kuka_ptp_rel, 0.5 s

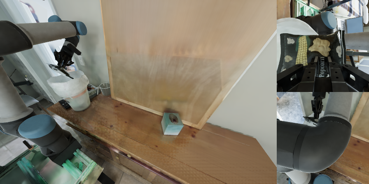R joints -165 -80 73 -31 -93 99, 291 204 413, -74 -26 -63, -65 -1 76, 15. Camera 2 -562 639, 74 34 -58, 45 -89 5

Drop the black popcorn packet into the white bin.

PTP_REL {A1 0.69, A2 0.25, A3 1.37, A4 -1.53, A5 0.35, A6 0.42}
GRIP(14.6)
